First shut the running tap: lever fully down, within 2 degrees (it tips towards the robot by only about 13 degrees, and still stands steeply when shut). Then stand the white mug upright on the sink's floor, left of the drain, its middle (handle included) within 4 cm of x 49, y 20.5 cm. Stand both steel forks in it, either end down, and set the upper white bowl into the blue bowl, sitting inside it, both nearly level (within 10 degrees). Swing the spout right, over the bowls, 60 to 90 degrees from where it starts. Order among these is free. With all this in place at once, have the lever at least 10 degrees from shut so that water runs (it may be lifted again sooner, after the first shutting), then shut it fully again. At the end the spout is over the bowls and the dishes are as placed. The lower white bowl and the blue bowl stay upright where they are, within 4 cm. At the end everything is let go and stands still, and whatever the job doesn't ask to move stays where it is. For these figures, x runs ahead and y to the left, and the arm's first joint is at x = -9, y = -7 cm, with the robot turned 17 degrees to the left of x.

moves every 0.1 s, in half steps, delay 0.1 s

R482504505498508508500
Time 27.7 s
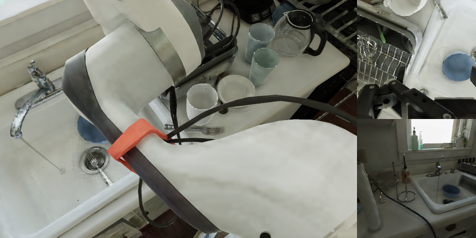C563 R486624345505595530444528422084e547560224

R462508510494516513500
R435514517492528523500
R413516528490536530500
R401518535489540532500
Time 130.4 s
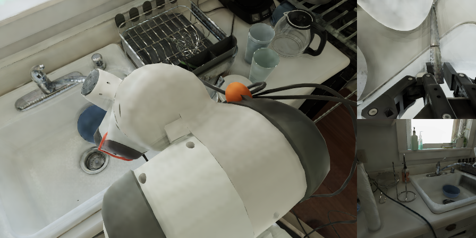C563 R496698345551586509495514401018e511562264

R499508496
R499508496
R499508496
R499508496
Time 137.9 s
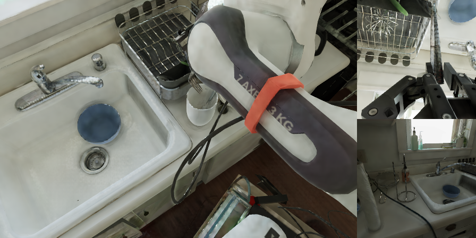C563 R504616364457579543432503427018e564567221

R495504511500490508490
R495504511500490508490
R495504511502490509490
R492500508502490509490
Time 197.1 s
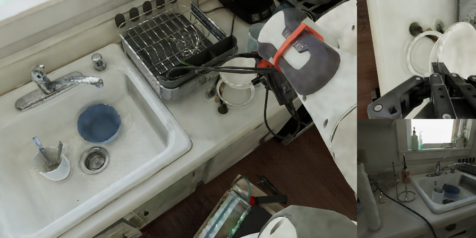C563 R558658363472593524451465580003e542557240

R503500505
R503498505
R503496505
R501496504
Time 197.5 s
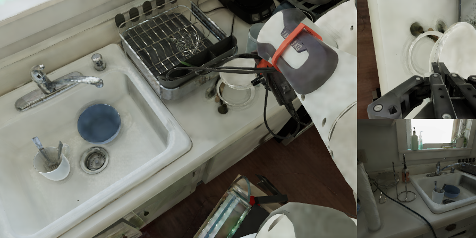C563 R558659363472593524451465580003e542557240

R501496504
hold
hold
hold
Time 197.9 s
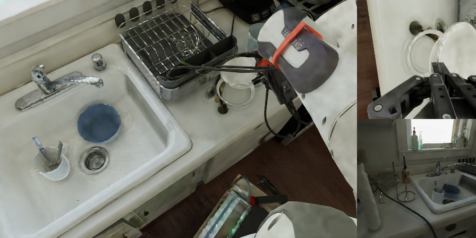C563 R559658363472593524451465580003e542557240

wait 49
R476500481
R455502461
R453502458
R441504444499500496497
R436506437500502494497
R430506429498504491497
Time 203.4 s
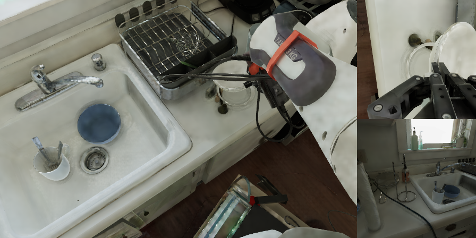C563 R551658359470593522451465580003e543558235

R448506440501504490497
R448508440503504490497
R446510442503506490497
R438512437503506488497
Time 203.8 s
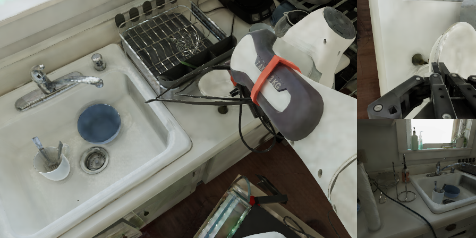C563 R540658351470594519450468580003e543559226

R452512449505506489497
R449512451505506489497
R447514450505506489497
R440516446505506489497
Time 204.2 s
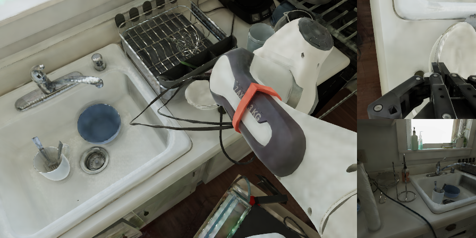C563 R530658344471594518450469581003e543561218

R456514457505506489497
R453516458505506489497
R451516460505508489497
R439518456505508489497
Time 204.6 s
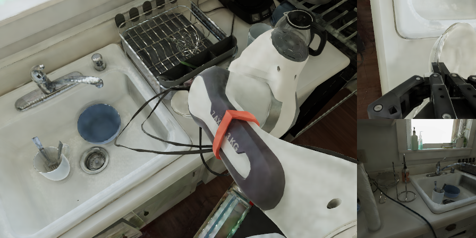C563 R519659338472595517450471581003e543563212

R451516466505508489497
R445516466507506491497
R438516469506506493497
R425518465505506495497
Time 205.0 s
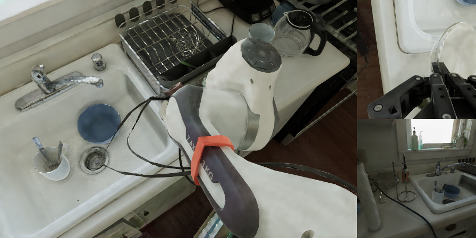C563 R509660331476596517450473582003e542565207

R437516472505508495497
R435518472505508497497
R431518473505508497497
R421520470505508497497
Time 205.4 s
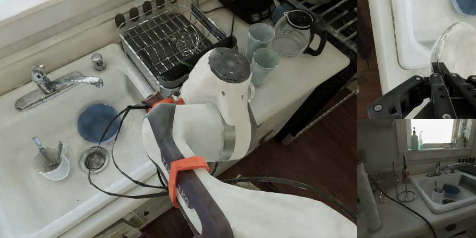C563 R499661327477596516450474583003e543565205

R436518476505506497497
R436518476505506497497
R434520476505506497497
R423520471505508497497
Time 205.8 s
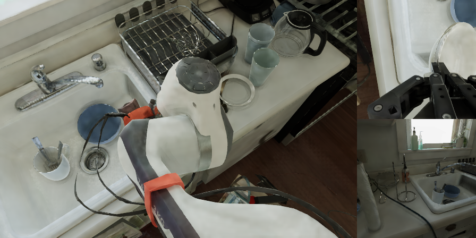C563 R488662322478596515451475583003e543566205

R438520477505508497497
R434528482505506497497
R433534488503506497497
R422540489503506497497
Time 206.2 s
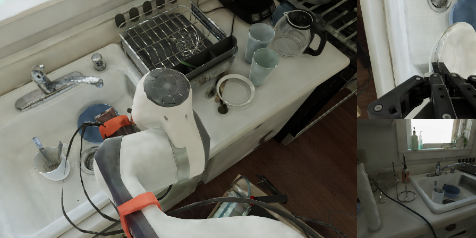C563 R477663318479596516451475584003e543565206

R435538495503506497497
R432546504502506499497
R429552516501506498497
R419558521501506498497
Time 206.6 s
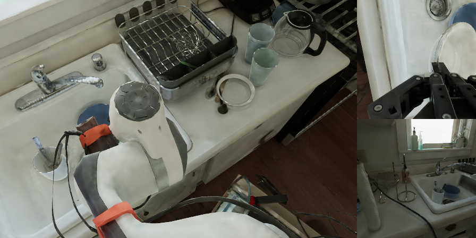C563 R467667315480597516452476584003e540563211

R432552523
R435560532
R437568539
R435578547
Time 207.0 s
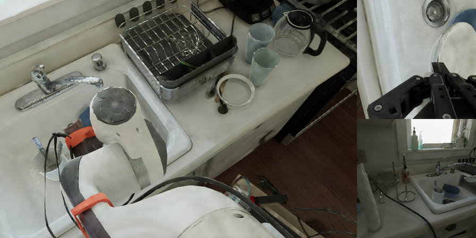C563 R458674317481597516453476585003e533559221

R446568539
R448574546
R450576553
R450582561
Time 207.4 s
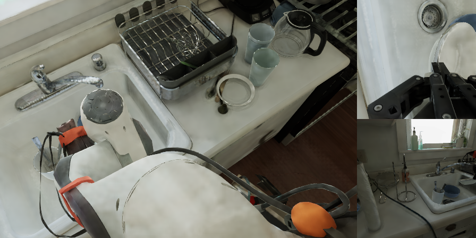C563 R451682321480597516453477585003e524557234

R459570551
R458574555502504501497
R456574556
R450578561
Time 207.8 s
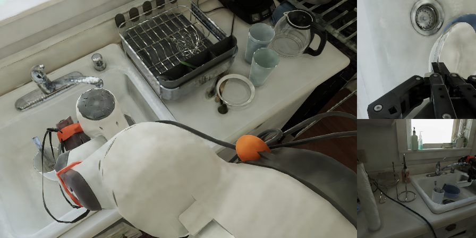C563 R445691327481597516454477586003e516557248

R457568550
R456570554501502504497
R456572561500504506497
R454576568502504509497
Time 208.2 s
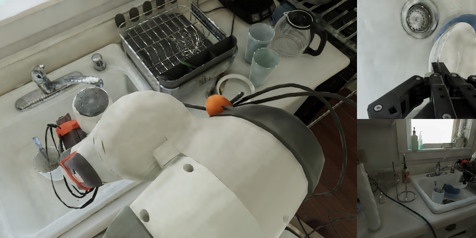C563 R440699334481597516455477586003e510561262

R461564558502502507497
R457570557502502507497
R454572556502502509497
R451574557502502509497
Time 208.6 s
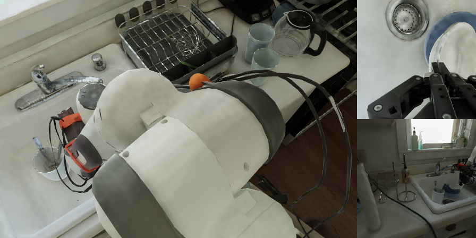C563 R435708344479596517458476587003e505568275

R456584546502502507497
R465586536
R473580524
R477570515
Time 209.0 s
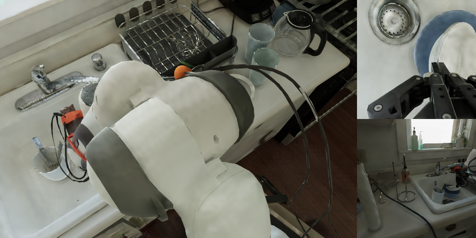C563 R432719350478596516459475588003e499575283

R481558509
R484546506
R487538503
R488532499
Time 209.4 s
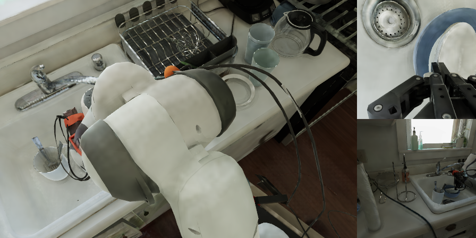C563 R430725351478596516459476588003e496580288

R490530497
R490530497
R491530495
R493528496
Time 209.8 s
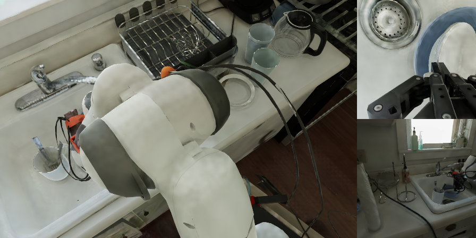C563 R430728351478596516459475588003e495582289

R493524496
R493518496
R493514496501498504514
R493514494501498502513
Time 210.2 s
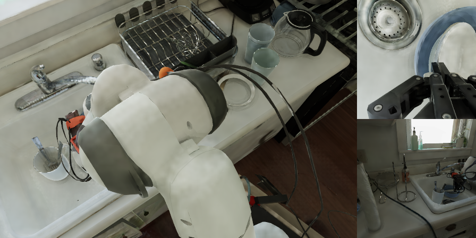C563 R430729351477596517460475588003e494583290

R493514494501498502512
R495512495
R497508495
R499504498
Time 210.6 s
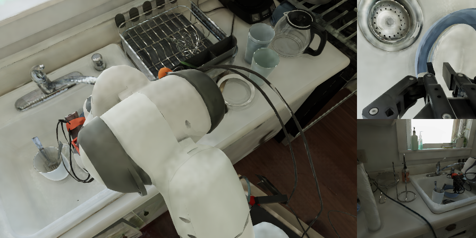C563 R429731351477596517459474587016e494584291

hold
hold
hold
hold
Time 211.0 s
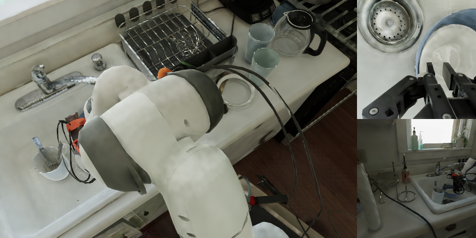C563 R429731351476596517459474587016e493584291

hold
hold
hold
hold
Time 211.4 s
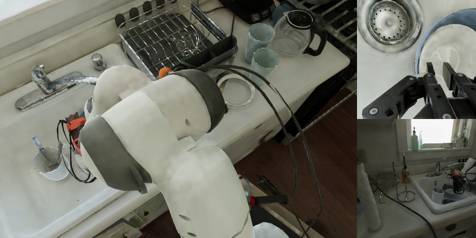C563 R429731351476596517459474588016e494584291

hold
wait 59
R501474498
R502446494
R502406486
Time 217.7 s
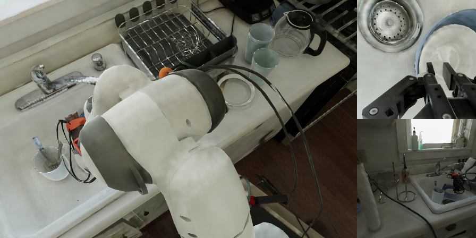C563 R429730351476595518459474587016e494583290

R501376475
R499352465500498500539
R501340457501496502539
R504340447503492503536
